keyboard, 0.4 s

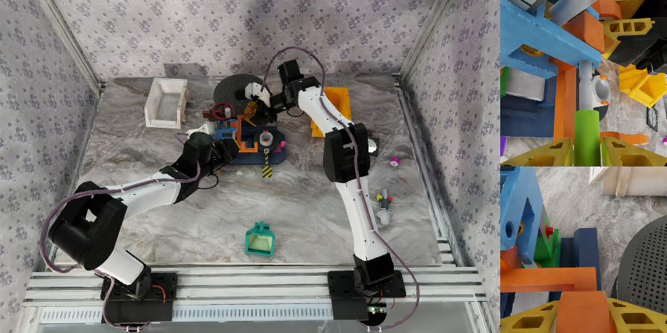R -17 837 663, -86 52 -1, 0 2 100, 20. L -65 810 526, 50 47 72, 67 -74 1, 13. Camera 947, -1 87 49, 100 1 0

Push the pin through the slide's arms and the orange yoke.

R> x14 L> w2 x13
